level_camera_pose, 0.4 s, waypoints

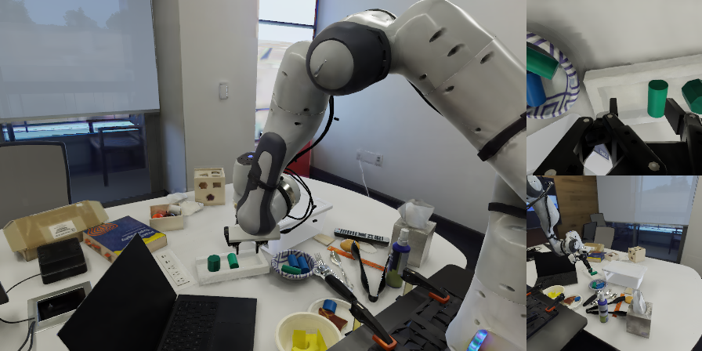R -30 565 868, -1 96 27, -99 2 -12, 55. Camera 664, 1 34 94, 100 -3 0
R493641467499596527401502488055

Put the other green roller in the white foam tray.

R525641471497599488404501527073
